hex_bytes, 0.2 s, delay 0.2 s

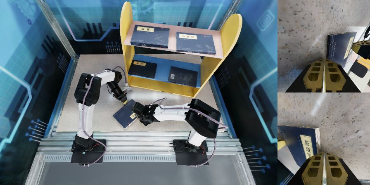R 5 837 290, -26 93 26, 66 36 -66, 0. L -106 838 403, 43 78 -45, 56 -62 -55, 0. Camera 849, 0 86 50, 100 1 0

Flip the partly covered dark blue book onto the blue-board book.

7F17A17E78667F27FAFFF7FB80B7F5800800800FFF
